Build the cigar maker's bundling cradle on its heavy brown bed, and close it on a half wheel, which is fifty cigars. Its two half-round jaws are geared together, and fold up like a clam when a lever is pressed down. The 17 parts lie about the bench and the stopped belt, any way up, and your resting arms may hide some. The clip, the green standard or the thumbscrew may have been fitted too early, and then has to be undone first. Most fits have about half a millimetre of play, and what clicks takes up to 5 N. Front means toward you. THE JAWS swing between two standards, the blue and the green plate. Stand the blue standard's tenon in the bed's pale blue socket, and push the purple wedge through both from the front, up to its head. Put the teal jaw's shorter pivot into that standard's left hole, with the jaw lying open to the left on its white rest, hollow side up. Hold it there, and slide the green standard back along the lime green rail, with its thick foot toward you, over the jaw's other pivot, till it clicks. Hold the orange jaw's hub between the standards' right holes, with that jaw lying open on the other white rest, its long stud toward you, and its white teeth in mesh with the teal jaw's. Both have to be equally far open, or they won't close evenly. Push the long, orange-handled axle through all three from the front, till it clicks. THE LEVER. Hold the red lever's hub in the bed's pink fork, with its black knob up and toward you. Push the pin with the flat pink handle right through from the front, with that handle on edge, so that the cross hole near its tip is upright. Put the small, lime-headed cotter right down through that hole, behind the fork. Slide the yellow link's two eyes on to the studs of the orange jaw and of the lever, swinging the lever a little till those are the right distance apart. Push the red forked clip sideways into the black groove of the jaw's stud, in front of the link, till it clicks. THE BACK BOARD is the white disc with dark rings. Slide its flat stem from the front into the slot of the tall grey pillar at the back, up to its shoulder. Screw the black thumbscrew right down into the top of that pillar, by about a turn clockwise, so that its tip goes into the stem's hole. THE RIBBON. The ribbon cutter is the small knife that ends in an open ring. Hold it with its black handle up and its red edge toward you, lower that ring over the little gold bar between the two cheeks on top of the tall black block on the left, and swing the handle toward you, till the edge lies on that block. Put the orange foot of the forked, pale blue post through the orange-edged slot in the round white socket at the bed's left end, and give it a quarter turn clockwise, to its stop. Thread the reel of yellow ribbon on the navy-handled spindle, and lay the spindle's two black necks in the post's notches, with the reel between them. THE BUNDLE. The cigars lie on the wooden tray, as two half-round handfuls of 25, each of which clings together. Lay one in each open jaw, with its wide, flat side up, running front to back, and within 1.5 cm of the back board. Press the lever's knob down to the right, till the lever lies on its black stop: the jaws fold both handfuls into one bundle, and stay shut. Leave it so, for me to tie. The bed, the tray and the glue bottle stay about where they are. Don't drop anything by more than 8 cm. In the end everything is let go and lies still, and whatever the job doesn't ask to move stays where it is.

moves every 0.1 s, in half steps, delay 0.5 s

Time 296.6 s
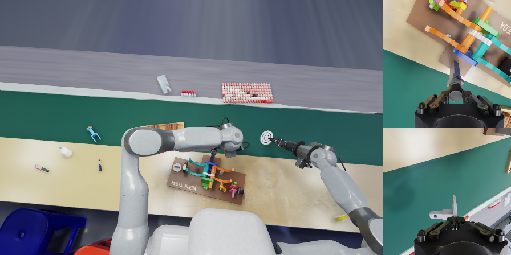C563 R605770370456568559418443504005e645683241 L531762350495598521406502467025e456656317

hold
hold
hold
R492496502502496498496e498496504
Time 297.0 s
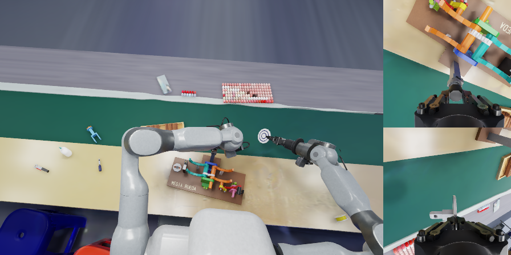C563 R600764369454567559416446497005e645682239 L531762350495598521406502467025e456656317

R466484504507484492496e497484514
R428472504515468481496e492468527
R390462499518452475496e486454539
R363460482522438469496e479442549
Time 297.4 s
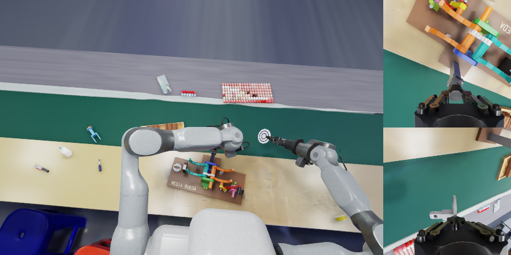C563 R600764369455567559416446497005e645682239 L531762350495598521406502467025e456656317

R351464463524428464496e473432552
R350476437520422463496e467426552
R364494414516420461496e461424550
R388508401514420461496e459426545
